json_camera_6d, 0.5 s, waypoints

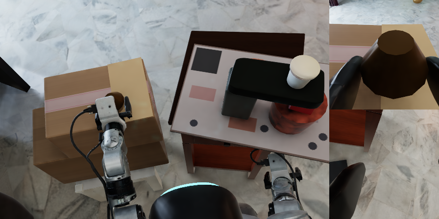R 391 208 1004, 36 -16 92, 89 -22 -39, 78. L -148 -20 874, -14 -67 73, 98 -22 -1, 66. Camera 1622, -9 -42 -91
{"right": {"position": [0.391, 0.208, 1.004], "rotation": [-0.268, -0.961, -0.063, 0.893, -0.223, -0.390], "gripper": 0.078}, "left": {"position": [-0.148, -0.020, 0.874], "rotation": [-0.165, -0.712, -0.682, 0.976, -0.217, -0.010], "gripper": 0.066}}

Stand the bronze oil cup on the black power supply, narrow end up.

{"right": {"position": [0.391, 0.208, 1.004], "rotation": [-0.268, -0.961, -0.063, 0.893, -0.223, -0.390], "gripper": 0.078}, "left": {"position": [0.008, -0.075, 0.756], "rotation": [-0.029, -0.702, -0.712, 0.962, 0.173, -0.210], "gripper": 0.026}}
